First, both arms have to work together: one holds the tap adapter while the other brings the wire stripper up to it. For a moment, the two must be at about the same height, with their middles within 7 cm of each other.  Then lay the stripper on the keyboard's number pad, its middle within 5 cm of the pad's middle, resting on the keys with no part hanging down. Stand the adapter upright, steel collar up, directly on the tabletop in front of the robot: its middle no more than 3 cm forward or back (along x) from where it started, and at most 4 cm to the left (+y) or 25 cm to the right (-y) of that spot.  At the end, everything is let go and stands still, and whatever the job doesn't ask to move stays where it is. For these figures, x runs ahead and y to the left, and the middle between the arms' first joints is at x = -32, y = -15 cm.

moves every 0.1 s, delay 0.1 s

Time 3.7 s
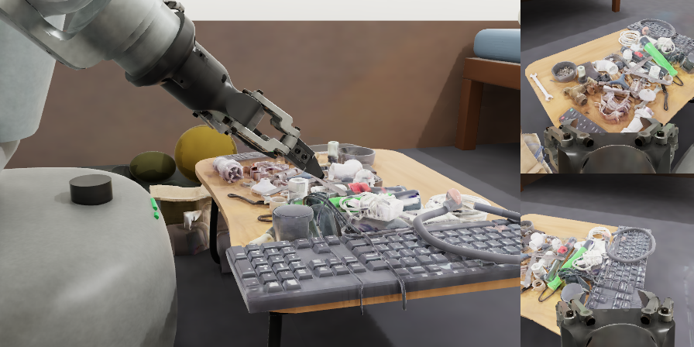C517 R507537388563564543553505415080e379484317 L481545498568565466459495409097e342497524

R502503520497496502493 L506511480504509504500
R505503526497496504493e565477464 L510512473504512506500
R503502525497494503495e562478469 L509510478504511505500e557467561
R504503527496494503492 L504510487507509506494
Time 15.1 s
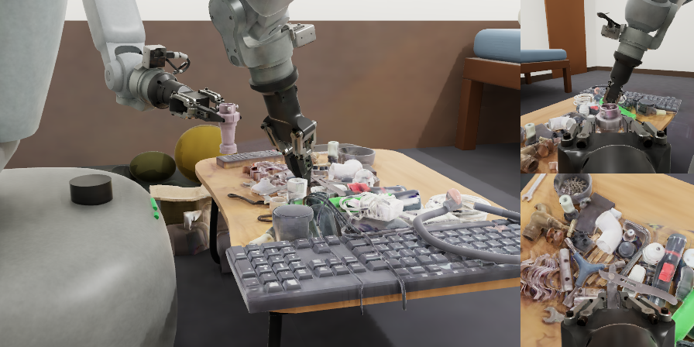C517 R515565460527592527564504423016e506459358 L484544479571513431431496428038e402454573

R498468507502499501490
R493469517506497503490
R485477524508495506490
R489487518506497505490
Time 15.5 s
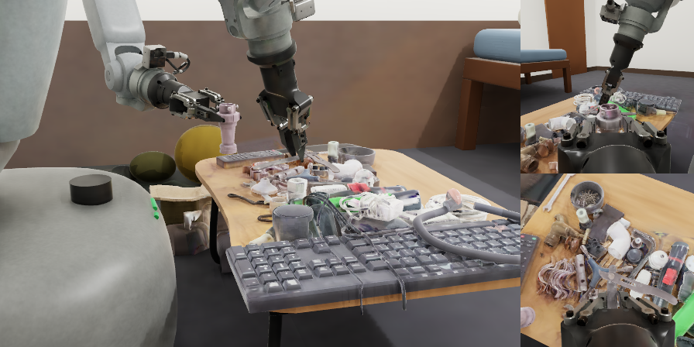C517 R510554465520592534567513427016e506455357 L484544479571513431431496428038e402454573

R490489520506496505490
R484491525508495508490e501496502
R485491524508496507490e502495504
R487493521506496505490
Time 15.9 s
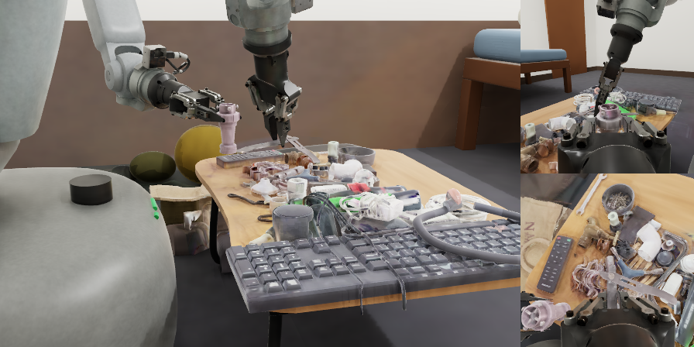C517 R503551474508589544569527433016e506455357 L484544479571513431431496428038e402454573

R486495520505496504490
R487496520505497504490
R492497513503498503490
R494498510e504491510
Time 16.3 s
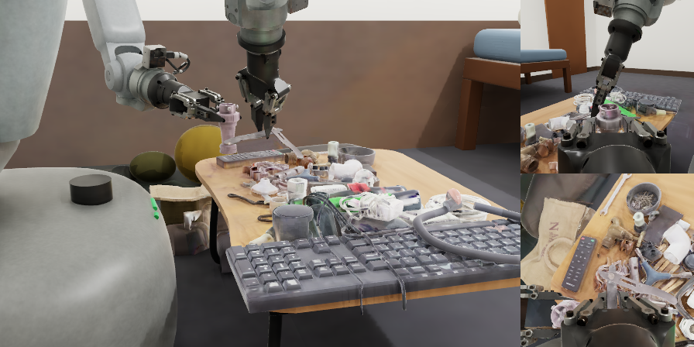C517 R497549480501587549570535438016e507454359 L484544479571513431431496428038e402454573

R494498510e504488512
R493499510
R494499507501500500490
R496499506
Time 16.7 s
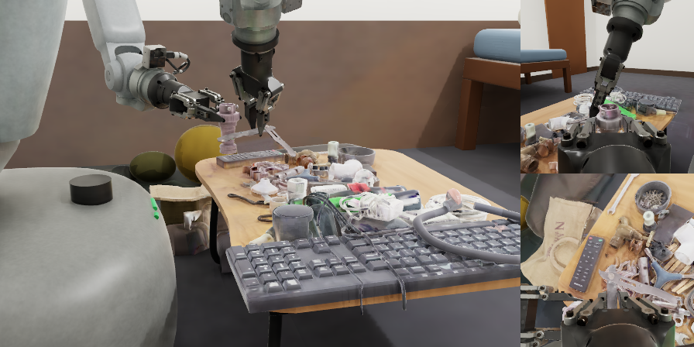C517 R495549483500587550570535438016e508452363 L484544479571513431431496428038e402454573

R496499506e502493507
R496499506e503491509
R497499505
R496499505
